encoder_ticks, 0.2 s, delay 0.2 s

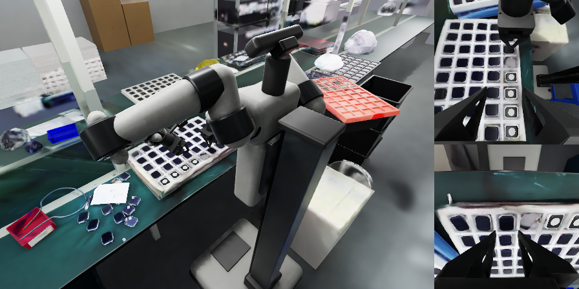R joints -28 53 -53 -126 -52 -34 -82, 313 -73 100, 1 0 -100, 0 100 0, 41. L joints -57 69 -81 -118 28 8 -36, 329 87 164, 1 -65 -76, -100 0 -1, 67. Camera -308 476 791, 56 -52 -64, -68 -73 0
1726,2648,1442,615,1462,1661,1118,41,1399,2834,1125,704,2367,2141,1634,67

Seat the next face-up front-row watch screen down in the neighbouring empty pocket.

1720,2640,1417,640,1435,1667,1144,40,1450,2878,1160,757,2411,1979,1578,68
